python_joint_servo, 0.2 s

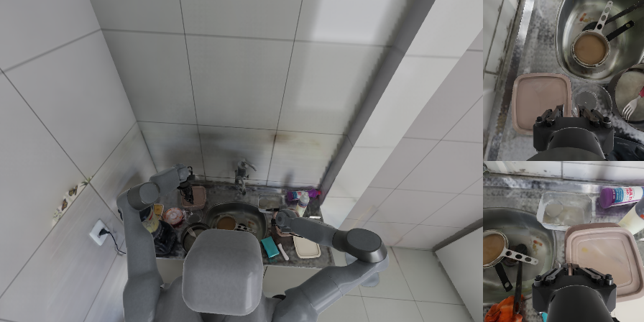R joints 63 36 -119 112 139 -21 37, 506 -269 249, 40 2 -92, 10 -99 2, 9. L joints -53 -69 129 -61 -72 14 54, 605 264 266, 3 -13 -99, -97 -23 0, 30. Camera -97 -69 1400, 69 3 -72, 7 -100 3
right.servo_j([1.106, 0.632, -2.073, 1.954, 2.425, -0.361, 0.641])
right.gripper.move(0.009)
left.servo_j([-0.926, -1.207, 2.247, -1.067, -1.261, 0.244, 0.942])
left.gripper.move(0.030)

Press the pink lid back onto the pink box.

right.servo_j([1.076, 0.671, -2.058, 1.924, 2.432, -0.343, 0.642])
right.gripper.move(0.000)
